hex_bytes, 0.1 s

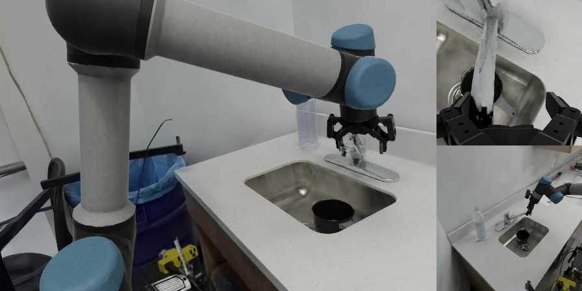R 317 290 671, 19 94 28, 82 0 -57, 85. Camera 421, -5 32 95, 99 15 0

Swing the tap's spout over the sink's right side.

7FF7E377C800800800003
